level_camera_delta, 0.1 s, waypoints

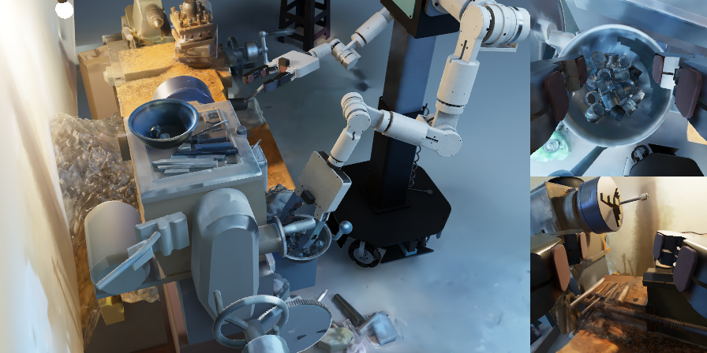R -35 1372 2047, -73 -3 -68, -67 21 71, 101. L 94 1504 1388, -39 91 -13, -50 -9 86, 101. Base. Head 0 35. Camera 2258, 0 67 74, 100 0 0

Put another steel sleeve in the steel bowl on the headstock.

R500501500501500499500 L500505498500499500456 B500500500 E500498
